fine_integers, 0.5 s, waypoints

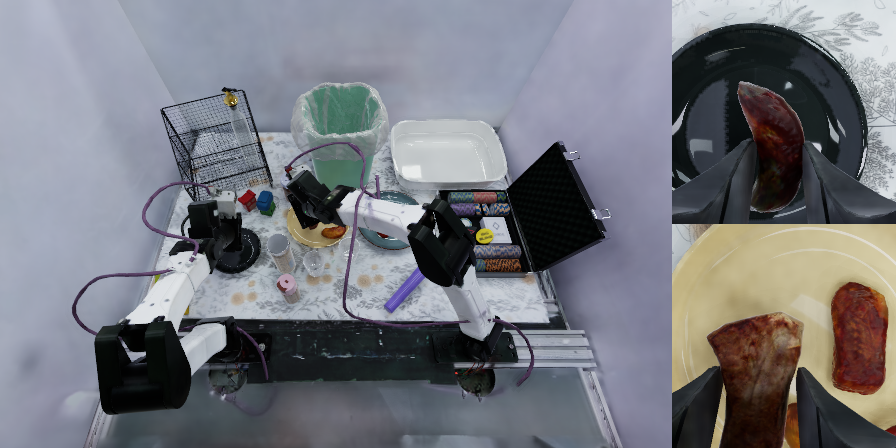R 356 118 79, 56 36 -75, 52 -85 -2, 37. L 282 321 84, 68 1 -73, -2 -100 -2, 22. Camera -119 25 848, 50 1 -87, 0 -100 -2
35636,11812,7933,-26557,-7362,-10037,3729,28188,32077,8353,-29066,380,-11506,2243

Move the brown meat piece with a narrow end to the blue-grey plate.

37522,-7493,8838,-26643,-6892,-10879,3242,28174,32076,8330,-29075,384,-11486,1785
